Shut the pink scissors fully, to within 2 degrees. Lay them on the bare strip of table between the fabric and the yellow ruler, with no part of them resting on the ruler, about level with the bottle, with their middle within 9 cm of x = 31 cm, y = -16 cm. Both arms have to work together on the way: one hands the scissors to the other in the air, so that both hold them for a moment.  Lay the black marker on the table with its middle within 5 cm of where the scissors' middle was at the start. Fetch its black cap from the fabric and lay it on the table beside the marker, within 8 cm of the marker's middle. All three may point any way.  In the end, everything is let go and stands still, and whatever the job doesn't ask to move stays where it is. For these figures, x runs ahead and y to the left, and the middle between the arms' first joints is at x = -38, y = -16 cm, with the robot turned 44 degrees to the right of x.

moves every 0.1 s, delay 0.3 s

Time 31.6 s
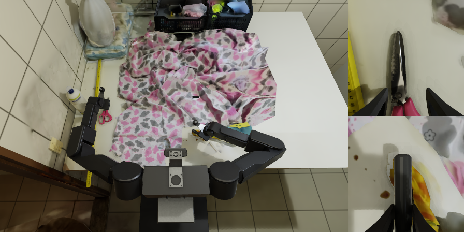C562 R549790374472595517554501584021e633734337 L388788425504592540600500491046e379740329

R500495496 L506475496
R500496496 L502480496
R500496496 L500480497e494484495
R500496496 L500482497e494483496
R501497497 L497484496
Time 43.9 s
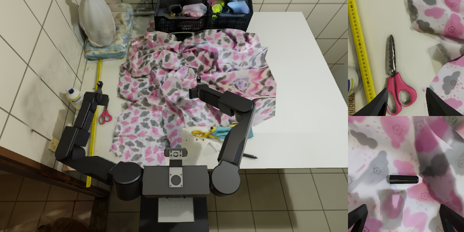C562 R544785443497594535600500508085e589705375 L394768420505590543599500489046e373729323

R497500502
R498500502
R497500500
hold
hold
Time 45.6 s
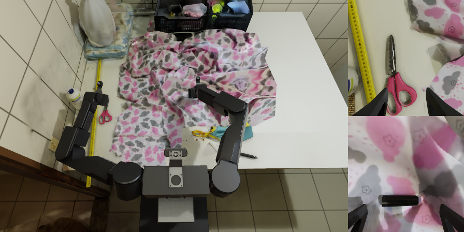C562 R545795450498594535600500506085e583712378 L394768420505590543599500489046e373729323

R499508502
R500509501
R500508501
R499505501
R499503500
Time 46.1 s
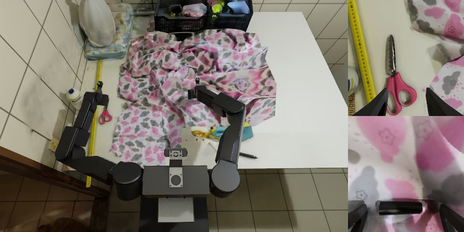C562 R545799450498594534600500506085e582715378 L394768420505590543599500489046e373729323

R499503499
R499503499
R499503499
R499503499
R499502499
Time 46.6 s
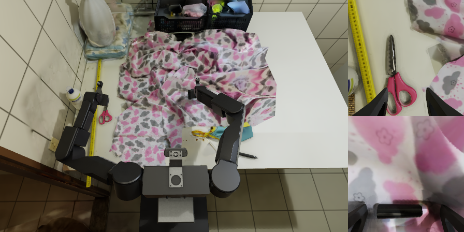C562 R545799451498594534600500506085e581716378 L394768420505590543599500489046e373729323

hold
hold
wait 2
R500501499500500500460
R500501500500500500460
R500500500500500500460
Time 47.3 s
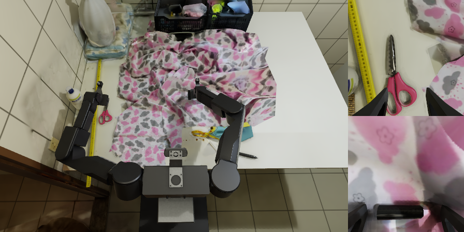C562 R544800450498594534600500506085e581716378 L394768420505590543599500489046e373729323

R500500500500500500460
R500500500500500500460
R500499500500500500460
R500500500500500500460
R500493500
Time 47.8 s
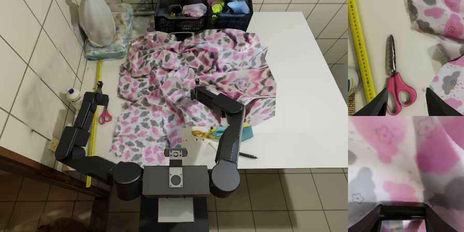C562 R544800450498594534600500506048e581716378 L394768420505590543599500489046e373729323

R501487500
R503469497
R504452494
R509440495
R511442493
R504468492
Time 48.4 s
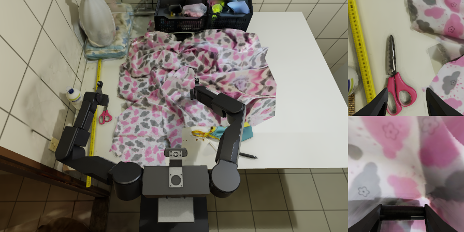C562 R544792449498594533600499507048e583712377 L394768420505590543599500489046e373729323

R500489495
R499501496
R500503495
R500503496
R500502496
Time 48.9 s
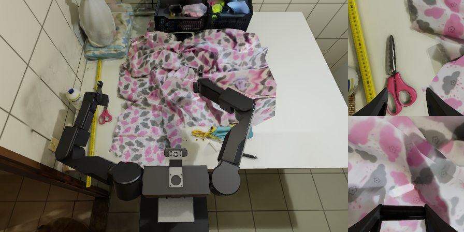C562 R547776448498593536600499507048e589701374 L394768420505590543599500489046e373729323

R502502498
R502501498
R503501499
hold
hold
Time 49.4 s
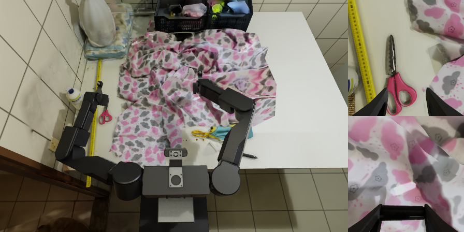C562 R546777448497594535600500507048e589701374 L394768420505590543599500489046e373729323

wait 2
R503501499e502500499
R511502497e510501496
R526505493499499500490e523503490
R541508488499499501490e536506483
R552510483500499501490e545507476
R558509476501498501490e551507469
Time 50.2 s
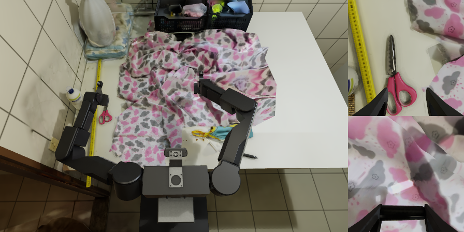C562 R550778446497594534600501508048e595702371 L394768420505590543599500489046e373729323

R560509468501497501490e554507461
R562509460500497502490e556508453
R562509453500497502490e555508445
R561507446501496501490e552506437
R557505438501496501490e548504430
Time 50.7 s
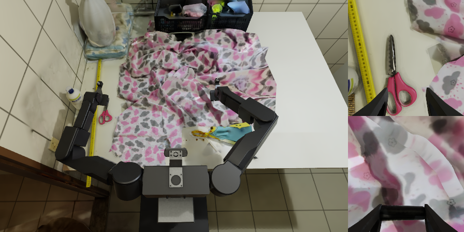C562 R580783433493594533599503512048e618705355 L394768420505590543599500489046e373729323

R552502434501496501490e542502425
R545500431501496500490e534500422
R538498430501496499490e526498422
R530495430501496499490e518496422
R524494432501496499490e510494425
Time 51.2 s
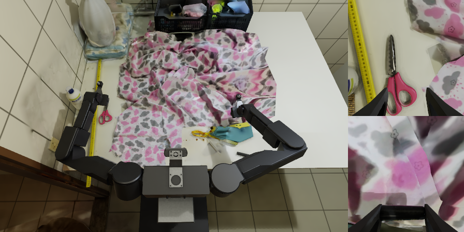C562 R610787403490594533598504518048e640707322 L394768420505590543599500489046e373729323

R517492437502496499490e504493431
R512492444501497498490e499492439
R507490455502497498490e496494447
R503492463501497498490e494495459
R502495472501498498490e494495470
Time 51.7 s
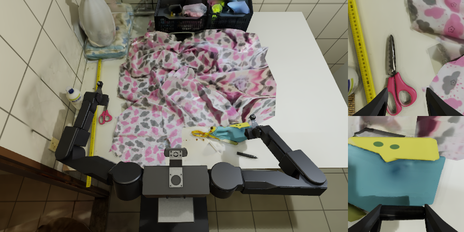C562 R623785369490594532597502524048e647705289 L394768420505590543599500489046e373729323

R501496485e496497482
R499498495e499499494
R500498501
R501498502
R502498503
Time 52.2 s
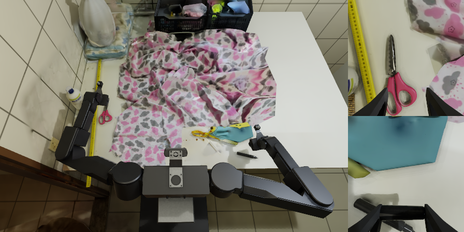C562 R625783356490594532597501526049e645703273 L394768420505590543599500489046e373729323

R502498503
R502498503
R501498502
R501499502
hold
hold
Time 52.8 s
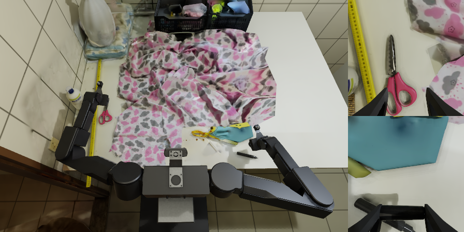C562 R625783357491594533596500527049e645703273 L394768420505590543599500489046e373729323

R500514500
R500526500
R500534495496499500490
R500530497496499500490
R504520500
R504518498
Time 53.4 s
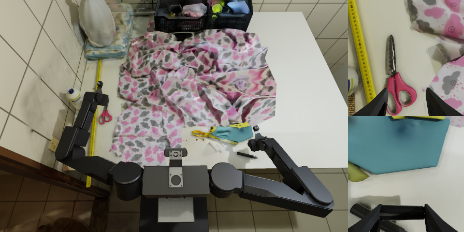C562 R623789357490593535596500529049e646703275 L394768420505590543599500489046e373729323

R504517499
R503516499
R504514499
R504513499
R504514498
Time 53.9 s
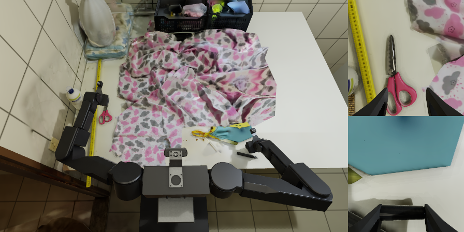C562 R623795357490593535596500528048e647704281 L394768420505590543599500489046e373729323

R503513498
R503511499
R503510499
R504508499
R504507499
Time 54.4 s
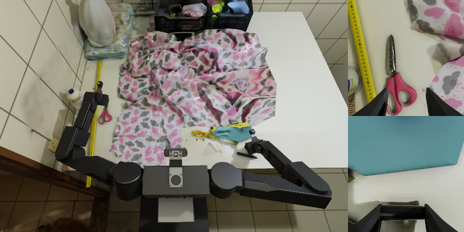C562 R623798357490593534596500528048e647704283 L394768420505590543599500489046e373729323

R503506499
R503506499
R502506499
R502506499
R502504500
R502502500
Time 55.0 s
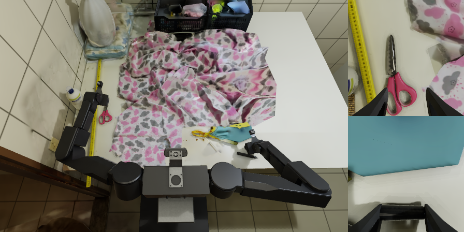C562 R623799357490593534596500528048e647704284 L394768420505590543599500489046e373729323

hold
hold
hold
hold
hold
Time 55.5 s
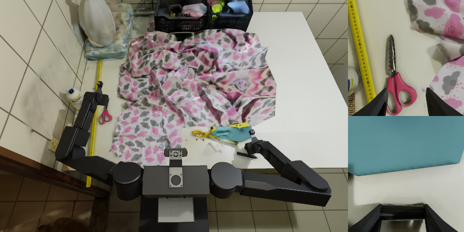C562 R624800357490594533596500528048e647704285 L394768420505590543599500489046e373729323

R500500500500500500518
R500500500500500500518
R500500500500500500516
hold
hold
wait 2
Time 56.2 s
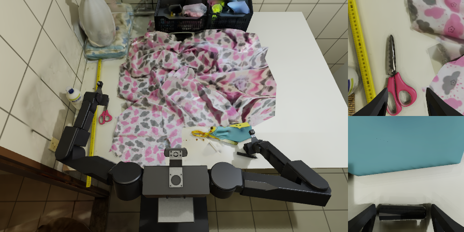C562 R624800357490594533596500528065e647704285 L394768420505590543599500489046e373729323

R500494500
R500488500
R500467501
R500447502
R498434505505501502500
R494435505505500501500
R493459504504499501500
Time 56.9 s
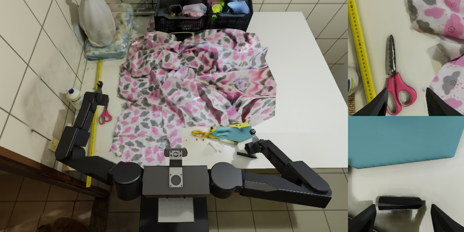C562 R626792356493595529596499527065e646704281 L394768420505590543599500489046e373729323

R493481503505499501500
R494496498
R494497497
R495497497
R495497497
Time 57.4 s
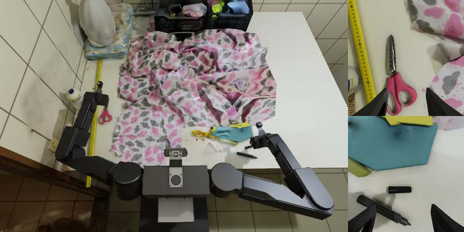C562 R626776358492594532596498527065e645703271 L394768420505590543599500489046e373729323

R496497498
R498498499
R499498500
hold
hold
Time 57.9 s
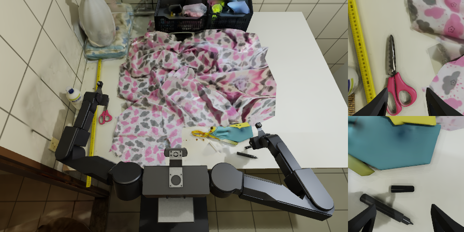C562 R625776357492594533596499528065e645703270 L394768420505590543599500489046e373729323

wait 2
L500500500500501501500e500499499
L500498500502504503500e499497498
L501496500505509506500e497493495
L501493498507513510500e495489492
L504493494507517513500e494486490
L509494491507522514500e494484488
L513498486506525513500e493483486
L515501479505527513500e493482484
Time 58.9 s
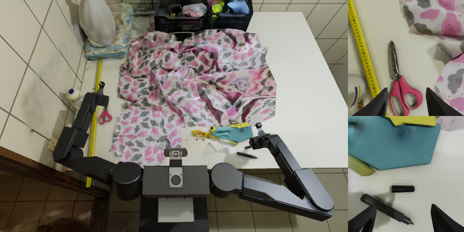C562 R625776357492594533596499527065e645703269 L395765420502586550595514472046e372726320

L516507471502529513500e493481482
L519512462499531511500e494481480
L519517454496531508500e494482479
L517521445493531506500e495483478
L513522438491529505500e495485477
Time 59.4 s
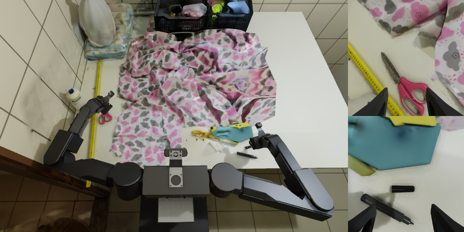C562 R625776357492594533596499527065e645703269 L403767409511584554564536432046e369717312

L511522434489527503500e496487477
L509521431487524501500e497488478
L507518432485522500500e498490480
L504515435485519500500e498492482
L503511443487515499500e499494484
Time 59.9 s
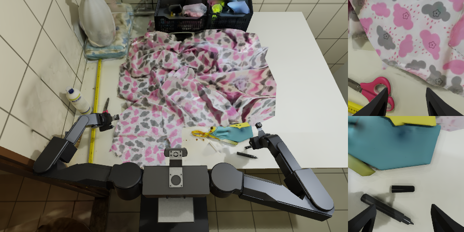C562 R625776357491594533596499527065e645703269 L411778378528592528518524405046e367710302

L501507451489512498500e499495485
L500504463492509499500e499496489
L500502478495505500500e500498494
L501501491498502500500e500499498
L501501497
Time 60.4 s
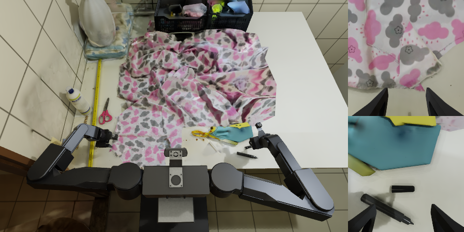C562 R625776357491594533596499527065e645703269 L412783352534594500493502400046e366707295

hold
hold
hold
hold
hold
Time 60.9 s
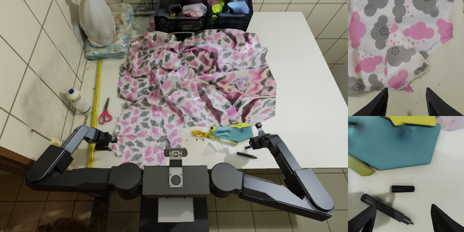C562 R625776357491594533596499527065e645703269 L412783349534594497491500400046e366707294

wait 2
L505510499501500508540
L510521499502500516540
L521524492499502515540
L523523491498504512521
L519518493498504509509
L511516494498502504500
L508515496
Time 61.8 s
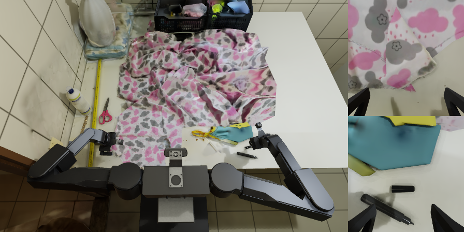C562 R625776357491594533596499527065e645703269 L415791350511599502494502400099e366708298

L503513497
L503511499
L503511500
L502512500
L502511499
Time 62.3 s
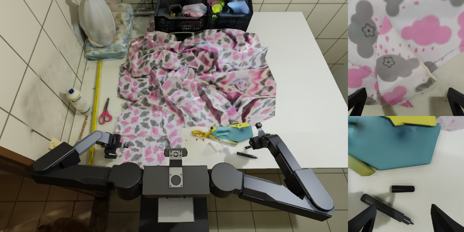C562 R625776357491594533596499527065e645703269 L417796348507600501493502400099e367710303

L501509499
L500508501
L500506501
L500505501
L501504501
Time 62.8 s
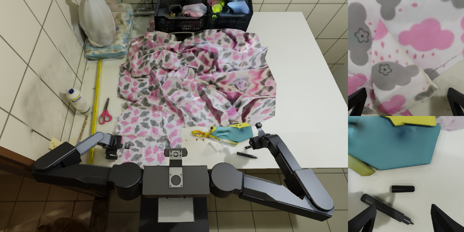C562 R625776357491594533596499527065e645703269 L417799348508600501492501400099e367711304

L500504501
L501504500
L500503500
hold
hold
hold
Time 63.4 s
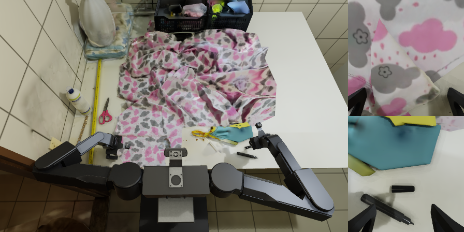C562 R625776357491594533596499527065e645703269 L418800348508600500492501400099e367712305

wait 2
L500500500500501500495
L500500500500501500495
L501500500500500500492
L500500500500500500492
L501500499500500500492
L500500500500500500492
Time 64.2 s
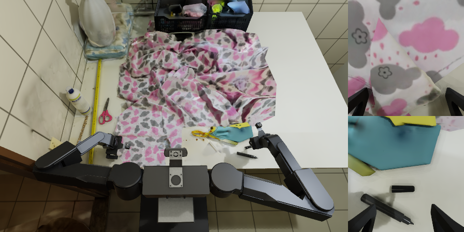C562 R625776357491594533596499527065e645703269 L417800348507600500492501400092e367712305

L501500499500500499492
L500500500500500500492
L500500500500500500492
L500500500500500500492
L500500500500500500493
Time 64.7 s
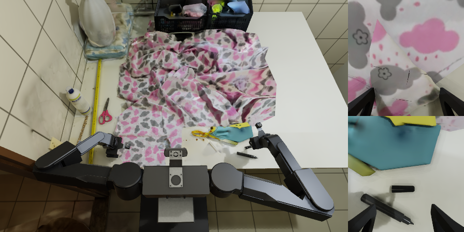C562 R625776357491594533596499527065e645703269 L418800349508600500492501400078e367712305

L500500499500500500494
L500500499500500500495
L500500500500500500495
L500495500500500500506
L500490500
L498481497500505499500
L496475496502511498500
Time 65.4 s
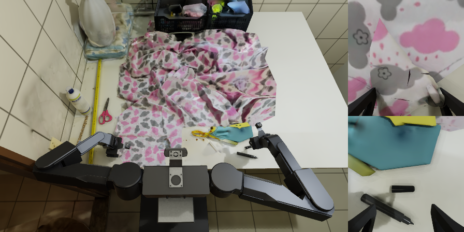C562 R625776357491594533596499527065e645703269 L418800348508600500492501400075e367712305

L496480500503506498500
L497490504503501500500
L501495504
L501496504
L501495504
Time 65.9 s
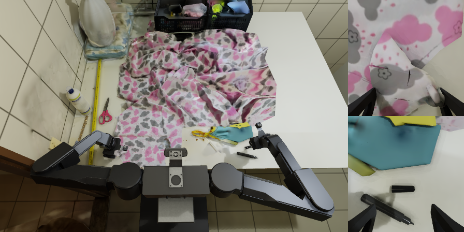C562 R625776357491594533596499527065e645703269 L416795345508600497482498402075e367710302

L501495504
L501496503
L501498501
hold
hold
hold
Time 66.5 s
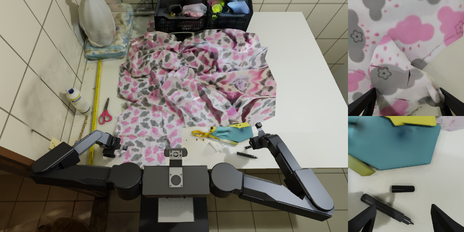C562 R625776357491594533596499527065e645703269 L416794346509600498482500402075e367710301

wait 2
L497500493501507500500
L495501485501515500500
L495500479500517501500
L496500478499518501500
L498501478499518500500
L496501478499518500500
L497501475499518500500
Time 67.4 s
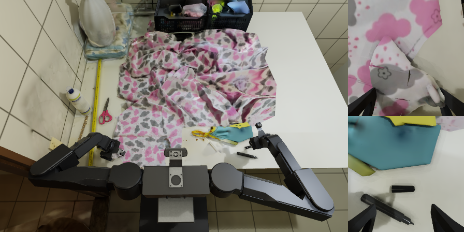C562 R625776357491594533596499527065e645703269 L414794340507600498458501409075e366708298

L498501475499518500500
L501501480498511500500
L501507490497503499500
L497512499
L494513500
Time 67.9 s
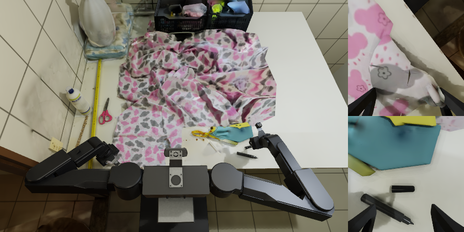C562 R625776357491594533596499527065e645703269 L412793334505600498435502424075e366707293

L493512500
L495512501
L496512501
L497510500
L496509500
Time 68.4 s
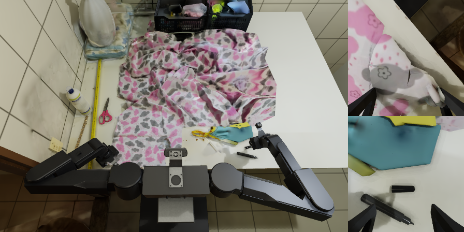C562 R625776357491594533596499527065e645703269 L410796333506600498434502425075e366707292

L496510500
L497509499
L498507498
L499506498
L499506498
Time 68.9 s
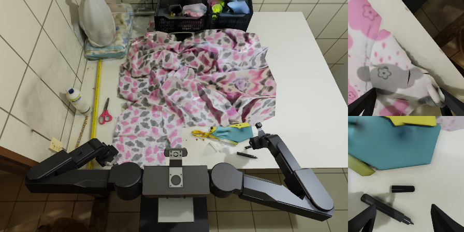C562 R625776357491594533596499527065e645703269 L409799334506600497434502425075e366707294

L499505498
L499505498
L499504499
L500502499
hold
hold
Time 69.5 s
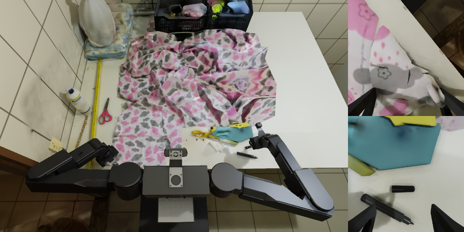C562 R625776357491594533596499527065e645703269 L409800334506600496434501425075e366708295

hold
hold
L500500500500500500520
L500500500500500500520
L500500500500500500513
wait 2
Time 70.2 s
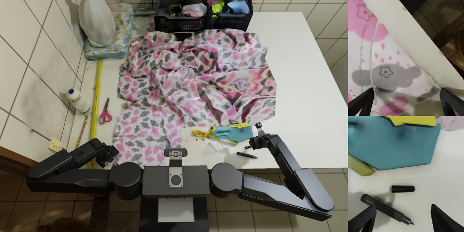C562 R625776357491594533596499527065e645703269 L409800334506600496434501425092e366708295

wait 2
L500494500
L500488500
L501475507499495497500
L502463514499490494500
L497459522501488495500
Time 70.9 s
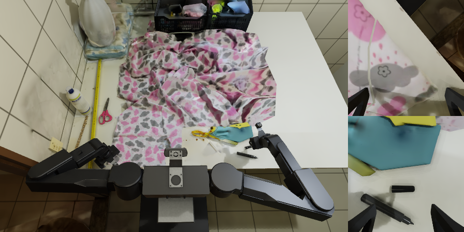C562 R625776357491594533596499527065e645703269 L408800333505600493434498425093e366707294

L494459521500486495500
L494460521500486495500
L493460523500486496500
L494475517501491498500
L492491515504496501500
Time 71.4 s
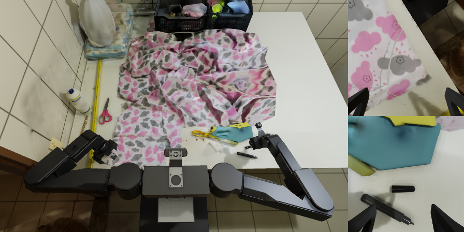C562 R625776357491594533596499527065e645703269 L411782337519597486448498414093e366706291

L499497505
L501497503
L501497503
L501497503
L501497503
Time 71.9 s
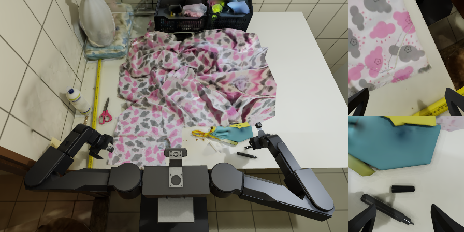C562 R625776357491594533596499527065e645703269 L409776340521597487456498410093e366706290

L501498502
hold
hold
hold
hold
hold
